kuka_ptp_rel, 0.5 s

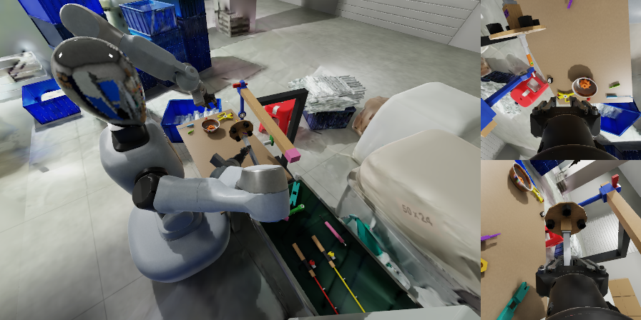R joints -124 -51 57 139 46 -21 52, 445 -10 604, 77 56 -30, 43 -12 89, 18. L joints 63 71 -38 -132 -49 22 39, 398 304 677, 45 33 -83, -87 38 -32, 32. Camera 75 -585 1304, 32 57 -76, 87 -49 0

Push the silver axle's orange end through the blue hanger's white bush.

R: PTP_REL {A1 -4.60, A2 -4.43, A3 -5.49, A4 -7.57, A5 -11.44, A6 -3.30, A7 12.37}
R: GRIP(0.0)
L: GRIP(31.5)
